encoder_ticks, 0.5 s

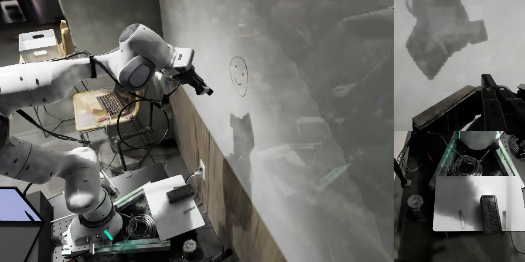R joints -4 -43 10 -139 0 141 11, 488 53 588, 70 -3 -71, 7 100 2, 0. Camera 153 -658 1107, 28 69 -67, 93 -38 0
2002,1555,2163,470,2051,3647,2170,0

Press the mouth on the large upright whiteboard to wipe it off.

1856,1594,2289,460,1976,3884,2302,0
